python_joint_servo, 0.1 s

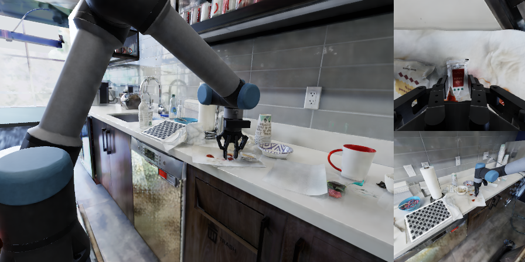R joints -187 -67 99 -123 -90 118, 615 57 23, 1 0 -100, -82 58 -1, 31. Camera 18 -437 287, 62 75 -22, 77 -63 4
arm.servo_j([-3.268, -1.161, 1.724, -2.139, -1.572, 2.059])
arm.gripper.move(0.031)

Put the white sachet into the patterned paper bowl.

arm.servo_j([-3.268, -1.160, 1.723, -2.139, -1.572, 2.059])
arm.gripper.move(0.000)
